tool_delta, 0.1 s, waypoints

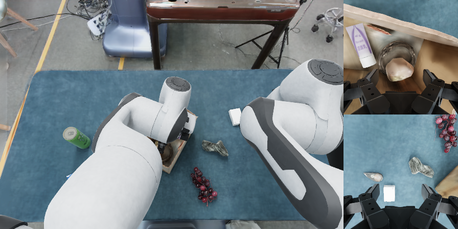R 286 624 217, 0 100 0, -98 0 -19, 74. L -28 767 208, -15 96 -23, -23 -26 -94, 77. Camera 875, 1 92 39, 100 -1 0

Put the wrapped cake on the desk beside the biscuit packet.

R500500500500501500501 L499500520501501500501
